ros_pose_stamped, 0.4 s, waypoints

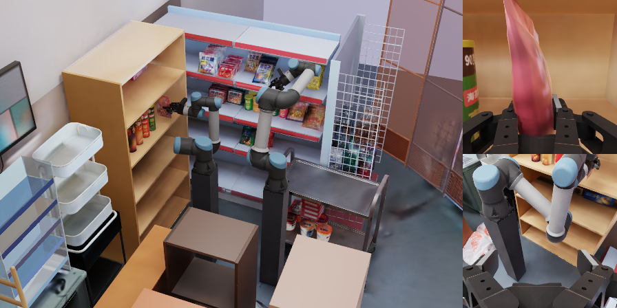R 488 -31 9, -45 66 -60, 82 57 0, 85. L 326 706 -181, -1 100 1, 100 1 1, 27. Camera -2856 -1071 2003, 75 30 -59, 37 -93 0
right_pose: {position: {x: 0.4884, y: -0.0311, z: 0.0089}, orientation: {x: -0.417, y: -0.792, z: -0.207, w: 0.395}}
right_gripper: {position: 0.0849}
left_pose: {position: {x: 0.3261, y: 0.7064, z: -0.1813}, orientation: {x: -0.495, y: -0.502, z: -0.501, w: 0.502}}
left_gripper: {position: 0.0275}

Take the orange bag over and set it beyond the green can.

right_pose: {position: {x: 0.4878, y: -0.0313, z: 0.0089}, orientation: {x: -0.419, y: -0.791, z: -0.207, w: 0.395}}
right_gripper: {position: 0.0850}
left_pose: {position: {x: 0.3276, y: 0.7366, z: -0.1888}, orientation: {x: -0.497, y: -0.500, z: -0.500, w: 0.502}}
left_gripper: {position: 0.0280}
